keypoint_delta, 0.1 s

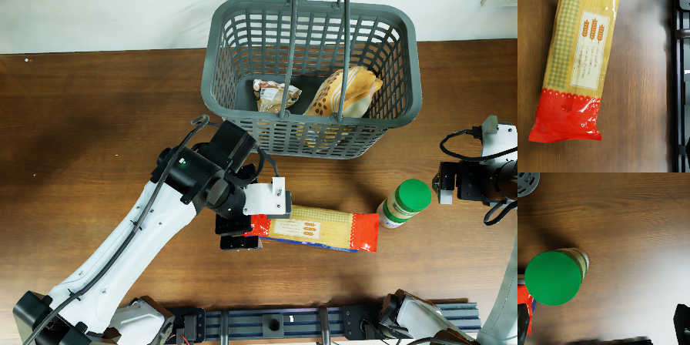R 368 633 214, 6 95 32, 100 -3 -9, 101. L -13 686 172, 44 89 -9, 4 -12 -99, 113. Camera 894, -1 93 36, 100 1 0

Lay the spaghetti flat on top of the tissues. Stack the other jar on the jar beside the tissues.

R506498500493500500502502500 L487494493504501500497499510
